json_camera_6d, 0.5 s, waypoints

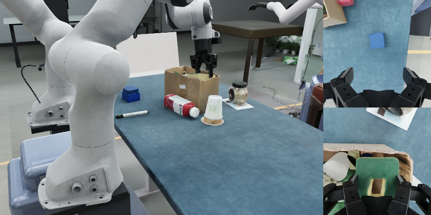R 190 -145 1300, 9 98 20, 67 9 -74, 57. L -167 -322 1350, 0 92 39, -89 17 -42, 85. Camera 518, 1 -92 -38
{"right": {"position": [0.190, -0.145, 1.300], "rotation": [0.741, -0.197, 0.641, 0.665, 0.091, -0.741], "gripper": 0.057}, "left": {"position": [-0.167, -0.322, 1.350], "rotation": [0.451, 0.345, -0.823, -0.893, 0.171, -0.417], "gripper": 0.085}}

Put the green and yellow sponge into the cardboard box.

{"right": {"position": [0.189, -0.121, 1.310], "rotation": [0.759, -0.211, 0.616, 0.644, 0.100, -0.759], "gripper": 0.017}, "left": {"position": [-0.167, -0.322, 1.350], "rotation": [0.450, 0.344, -0.824, -0.893, 0.169, -0.417], "gripper": 0.085}}
